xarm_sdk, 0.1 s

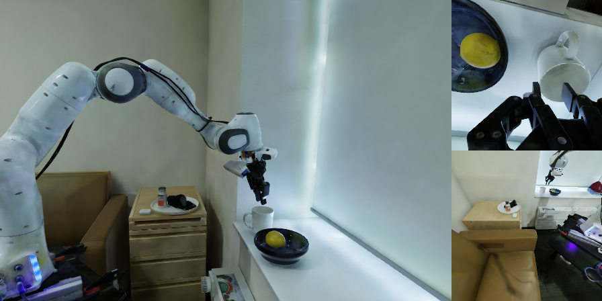R 686 -335 227, 23 -7 -97, 48 88 5, 35. Camera -197 -860 564, 78 62 -14, 62 -78 1
arm.set_servo_cartesian([686.1, -334.9, 227.2, 177.3, 13.9, 150.9])
arm.set_gripper_position(341)

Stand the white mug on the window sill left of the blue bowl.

finish()
